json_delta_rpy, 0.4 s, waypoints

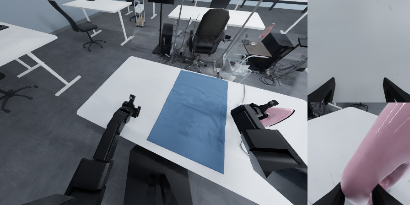R 447 -658 67, 12 -92 -37, -98 -17 11, 34. L 503 160 66, 75 -22 -62, -36 -93 -11, 64. Base. Camera 217 26 590, 51 1 -86, 1 -100 -1

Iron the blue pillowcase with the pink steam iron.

{"right": {"position": {"x": -2.7, "y": -2.2, "z": 0.9}, "rotation": {"roll": 0.3, "pitch": -0.1, "yaw": -0.4}, "grip": 0.00}, "left": {"position": {"x": 0.1, "y": 0.0, "z": 0.1}}}
